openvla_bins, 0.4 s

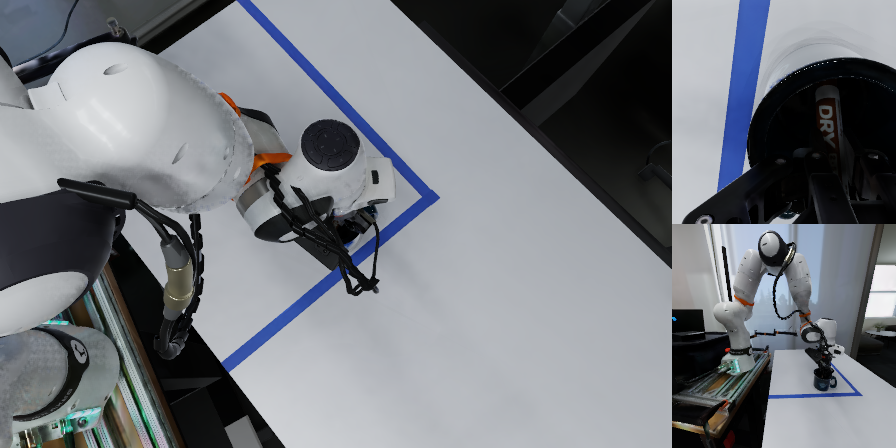R 6 -15 949, 4 23 97, -77 -61 18, 17. Camera 981, 0 -28 -96

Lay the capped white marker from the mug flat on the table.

132 114 101 128 127 128 0
